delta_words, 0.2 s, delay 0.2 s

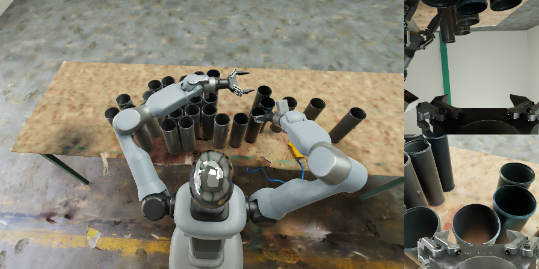R 319 948 713, -21 72 66, 95 0 30, 96. L 239 750 772, 99 4 15, -14 -14 98, 103. Camera 1224, -1 85 53, 100 1 0

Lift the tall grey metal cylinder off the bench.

R left 11 down 37 away 32 tipleft 1 close 5 L right 0 tipaway 0 open 1
